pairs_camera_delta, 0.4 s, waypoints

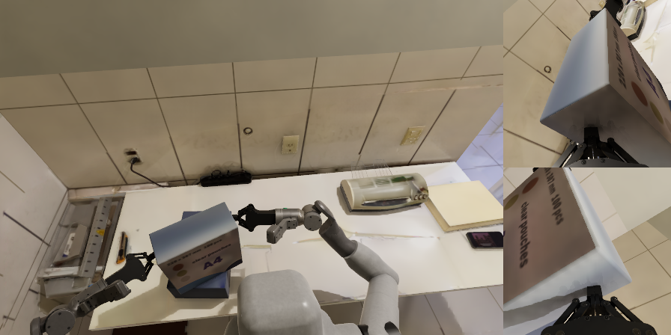R -60 167 863, -100 1 6, -3 -96 -28, 0. L -295 266 793, 69 -43 58, 49 87 6, 0. Camera 1129, -3 -66 -75

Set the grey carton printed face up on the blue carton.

R: position x=-3 y=+8 z=+1 rotation rx=-0.3 ry=-0.1 rz=-1.2 | L: position x=-1 y=+2 z=+3 rotation rx=-0.9 ry=+0.3 rz=-0.2
